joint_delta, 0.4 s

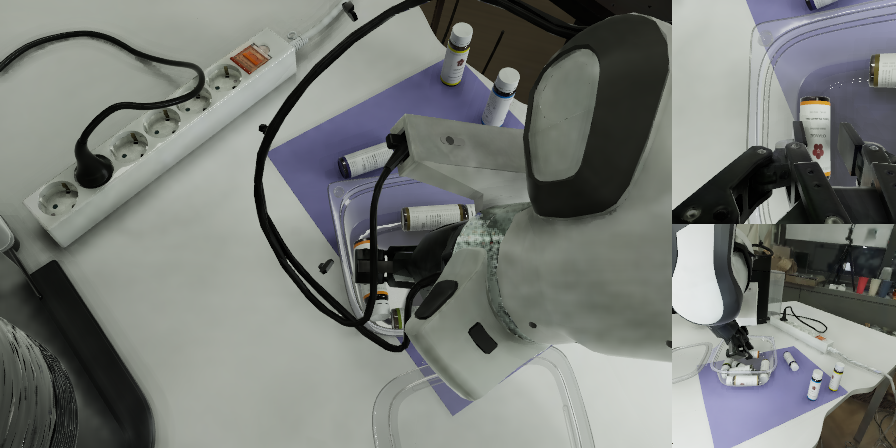R joints 33 45 -21 -113 -33 145 -7, 574 23 28, 6 -55 -83, -78 49 -38, 30. Camera 756 163 555, -30 -34 -89, -75 66 0

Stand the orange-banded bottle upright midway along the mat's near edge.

R494514504511504502497499
